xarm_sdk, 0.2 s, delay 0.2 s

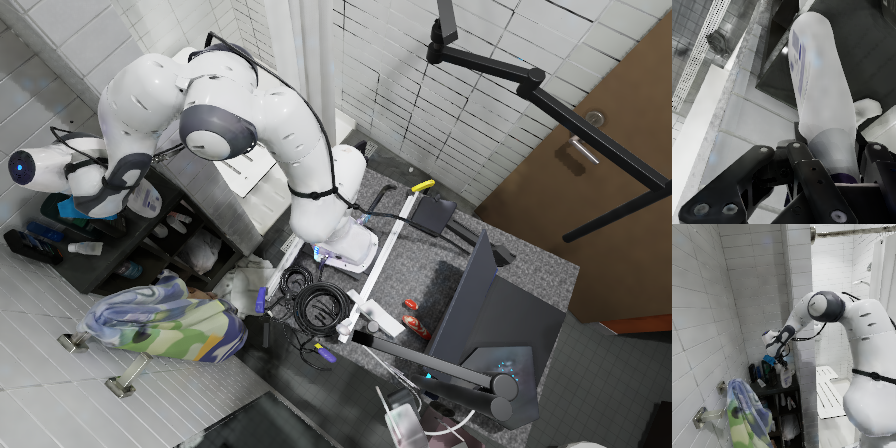R 585 180 300, 13 -32 -94, 92 39 -1, 34. Camera -177 304 1267, 15 -29 -94, -89 -46 0
arm.set_servo_cartesian([585.0, 180.3, 300.1, -179.7, 20.2, 112.9])
arm.set_gripper_position(323)

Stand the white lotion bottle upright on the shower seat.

arm.set_servo_cartesian([582.0, 178.9, 318.4, -180.0, 20.1, 112.7])
arm.set_gripper_position(0)
